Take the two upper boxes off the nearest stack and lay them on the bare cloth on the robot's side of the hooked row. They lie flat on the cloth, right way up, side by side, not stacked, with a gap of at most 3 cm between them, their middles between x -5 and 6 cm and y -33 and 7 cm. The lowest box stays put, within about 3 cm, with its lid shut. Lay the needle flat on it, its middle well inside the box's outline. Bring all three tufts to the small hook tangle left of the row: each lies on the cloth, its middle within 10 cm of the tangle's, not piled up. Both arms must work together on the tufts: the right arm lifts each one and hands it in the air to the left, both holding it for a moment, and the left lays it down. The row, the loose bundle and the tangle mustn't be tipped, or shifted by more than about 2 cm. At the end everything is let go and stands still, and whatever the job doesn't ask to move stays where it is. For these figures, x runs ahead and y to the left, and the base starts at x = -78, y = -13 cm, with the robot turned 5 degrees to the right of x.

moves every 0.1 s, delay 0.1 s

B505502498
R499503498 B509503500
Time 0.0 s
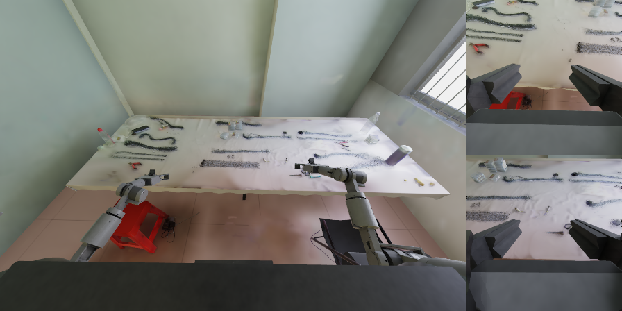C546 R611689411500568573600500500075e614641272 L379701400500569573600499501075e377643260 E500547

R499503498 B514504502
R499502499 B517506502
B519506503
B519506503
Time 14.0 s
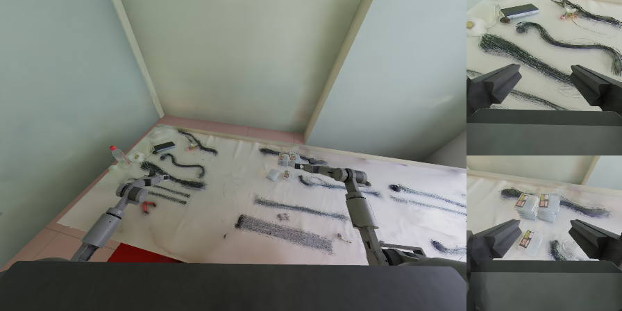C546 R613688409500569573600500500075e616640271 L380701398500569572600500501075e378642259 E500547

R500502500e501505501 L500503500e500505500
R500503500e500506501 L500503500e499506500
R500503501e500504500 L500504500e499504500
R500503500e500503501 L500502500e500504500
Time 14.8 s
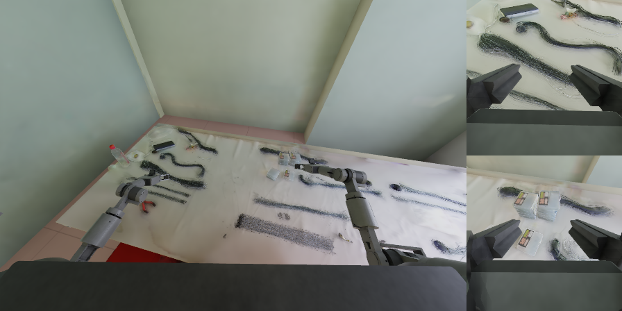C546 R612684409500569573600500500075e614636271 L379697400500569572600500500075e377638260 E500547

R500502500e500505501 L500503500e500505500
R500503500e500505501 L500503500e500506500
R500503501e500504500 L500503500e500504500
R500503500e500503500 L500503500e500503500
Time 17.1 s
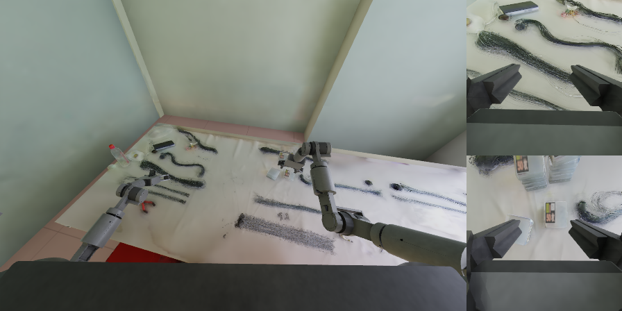C546 R587697402511593535591505459075e585629298 L380703397500569572600500501075e378644257 E500547

R465510496486513505500e491466542
R468514496487512505500e499464542
R483515498492507502500
R494514501497502501500
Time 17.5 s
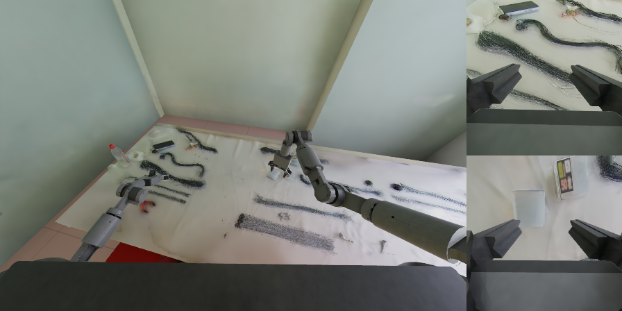C546 R572702399508599513581501442075e580616314 L380703397500569572600500501075e378644257 E500547

R499508502
R500502500
hold
hold
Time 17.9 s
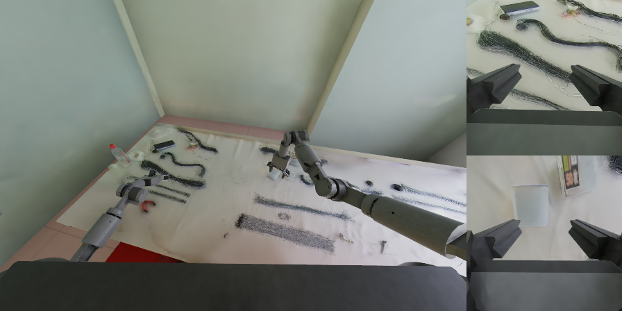C546 R572704399507599511580501440075e581611317 L380702398500569572600500500075e377643258 E500547

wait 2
R500503506
R499505512500499499500
R498507518500498499500
R498508522500497500500
R499505520
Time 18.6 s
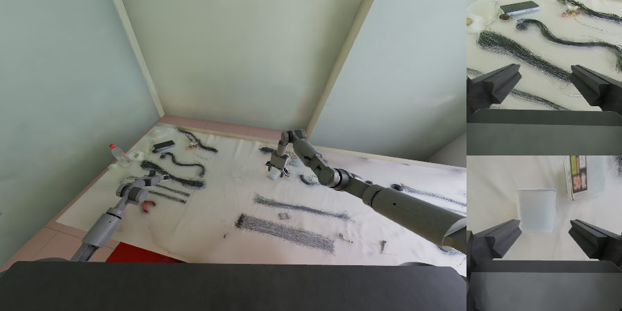C546 R571708404508599510581500442075e583604324 L380702398500569572600500500075e377644258 E500547

R500501516501498500500
R501499510e502501506
R500502502e499508498 L499503500
hold
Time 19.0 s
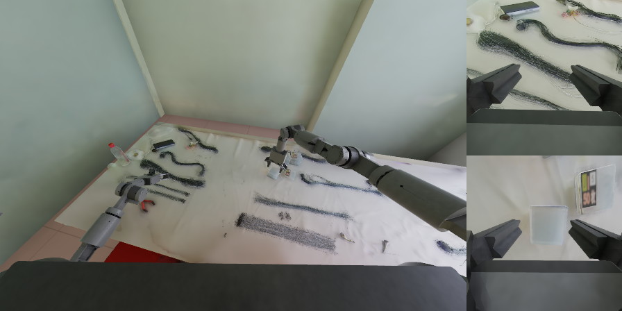C547 R570706410507599513583501444075e587591333 L380701397500569573600500500075e377644257 E500547

L500497500
L500497500
hold
hold
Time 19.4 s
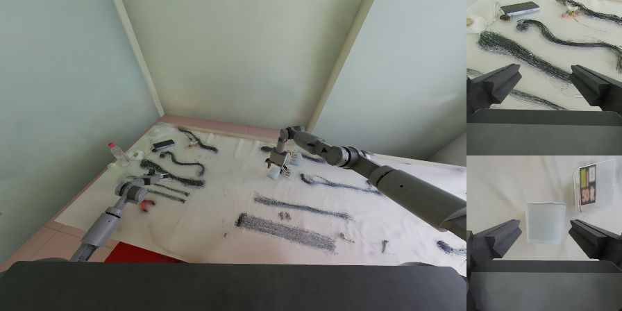C547 R571707409507599511583500444075e587592333 L379701397500569573600500500075e377644257 E500547

hold
hold
Re500504498
Re500505498
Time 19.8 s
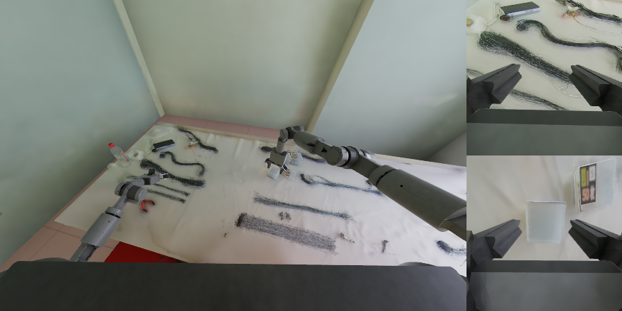C547 R571707409507599511583500444075e587592333 L379700397500569573600500500075e377644257 E500547

hold
hold
hold
hold
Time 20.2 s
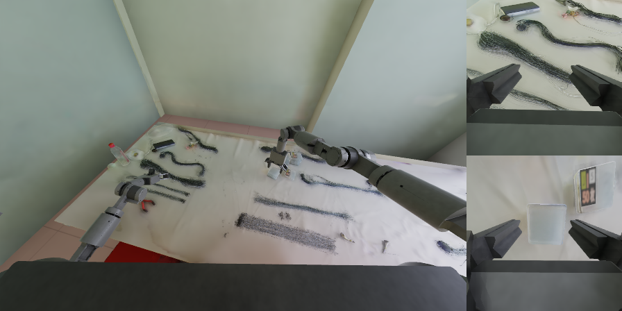C547 R571707409507599512583501443075e587592333 L379700397500569573600500500075e377644257 E500547

R500504499
R500507499
R501508499
R501507500
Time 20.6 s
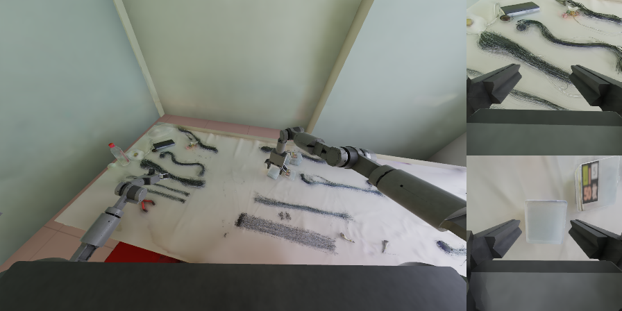C547 R570709408507599511583500444075e587592333 L379700397500569573600500500075e377644257 E500547

R500507501
R500507500
R500506500500501500480e498507498 L500503500
R500502500500501500480e498502499
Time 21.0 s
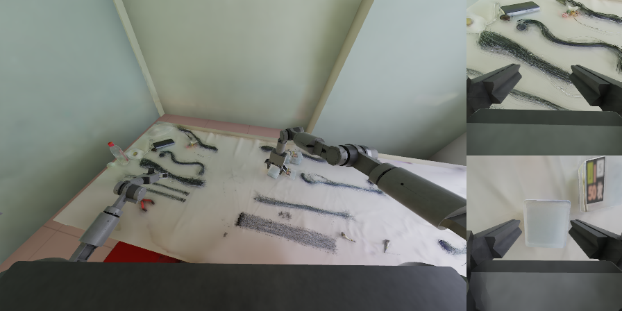C546 R566709408507599512583501444072e583591333 L375698397500569573600500500075e373644257 E500547

R500501500500500500486 L500498500
R500500501500500500489 L500498500
R500500500500500500489
R500501500500500500489
